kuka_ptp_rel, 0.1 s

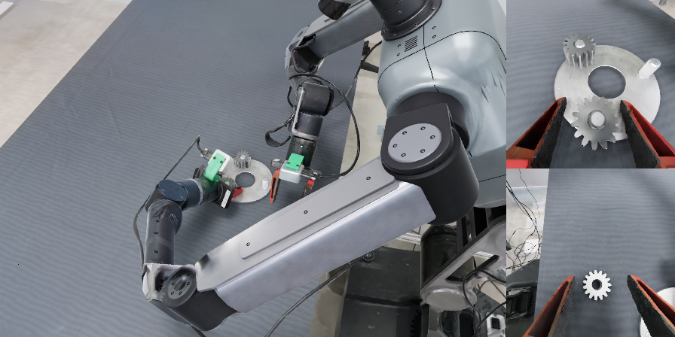R joints -5 158 -39 -63 -72 26, 187 66 74, 7 68 -73, 99 -10 1, 57. L joints -9 150 -88 -22 46 73, 341 20 18, -32 -74 -60, -92 39 1, 57. Camera 122 614 829, 17 -62 -77, -97 -26 0

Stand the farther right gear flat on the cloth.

R: GRIP(57.7)
L: GRIP(57.6)
